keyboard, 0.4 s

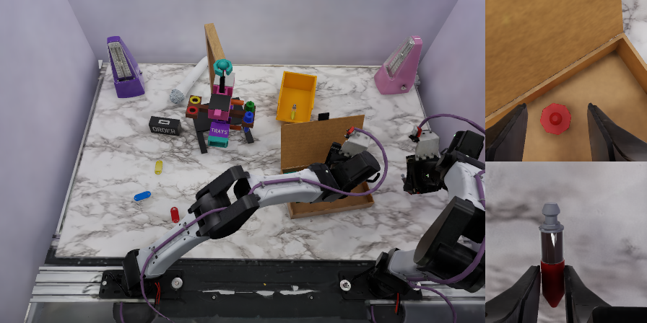R 475 868 429, -9 87 49, 98 0 19, 13. L 290 867 493, 32 50 80, 93 1 -38, 36. Camera 936, 1 87 50, 100 -1 0

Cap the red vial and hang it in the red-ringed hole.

R> x13 L> a1 f21 j1 x1
